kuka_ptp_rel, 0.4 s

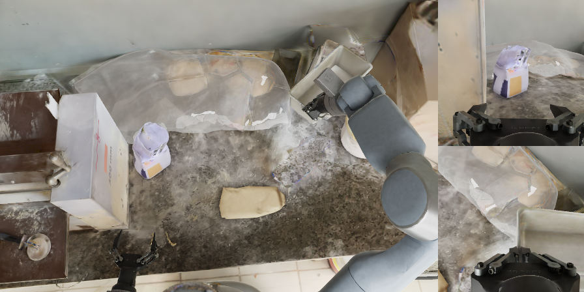R joints 86 60 -149 84 106 -18 -35, 604 -341 264, 39 20 -90, 66 -74 13, 5. L joints 123 -81 -36 -134 -9 -6 7, 306 200 105, 95 -17 -24, -17 -99 2, 103. Camera 75 -48 1272, 39 -2 -92, -8 -100 -1

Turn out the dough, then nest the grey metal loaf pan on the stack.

R: PTP_REL {A1 -7.47, A2 -2.38, A3 1.95, A4 -9.31, A5 -7.91, A6 7.36, A7 -4.88}
R: GRIP(0.0)
